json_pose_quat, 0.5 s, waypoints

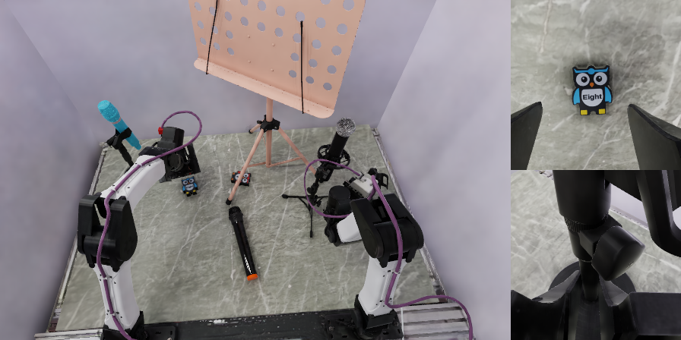R 397 -392 76, 65 -75 -12, -76 -65 -4, 16. L 496 211 93, 55 9 -83, 22 -97 4, 83. Camera -84 -25 924, 57 -2 -82, -6 -100 -2
{"right": {"position": [0.397, -0.392, 0.076], "rotation": [0.263, 0.677, -0.323, 0.607], "gripper": 0.016}, "left": {"position": [0.496, 0.211, 0.093], "rotation": [0.013, -0.951, -0.113, -0.289], "gripper": 0.083}}

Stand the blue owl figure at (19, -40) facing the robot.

{"right": {"gripper": 0.000}, "left": {"position": [0.485, 0.200, 0.083], "rotation": [0.032, -0.957, -0.134, -0.256], "gripper": 0.084}}
